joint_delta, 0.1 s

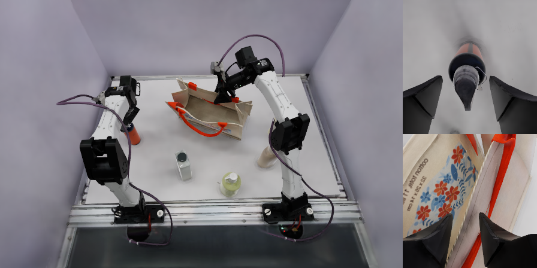R joints 21 131 141 -71 -52 -54, 428 -15 234, -3 84 -54, 100 1 -4, 38. L joints 1 98 87 -66 -30 -63, 350 373 161, 19 50 -84, 93 -38 -2, 66. Camera -167 50 963, 50 0 -87, -1 -100 0

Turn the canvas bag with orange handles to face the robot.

R478517513575534573462 L500500500500500500499
